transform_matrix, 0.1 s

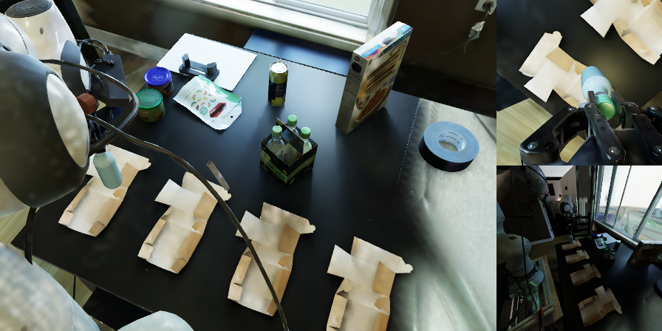R 464 287 250, 1 0 -100, -84 -55 -1, 25. Camera 0 -175 955, 56 14 -81, 24 -97 0
matrix: 0.547 -0.837 0.012 0.464 -0.837 -0.547 -0.002 0.287 0.008 -0.009 -1.000 0.250; gripper: 0.025

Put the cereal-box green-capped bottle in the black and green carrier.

matrix: 0.567 -0.823 -0.001 0.489 -0.823 -0.567 -0.005 0.203 0.003 0.004 -1.000 0.296; gripper: 0.000
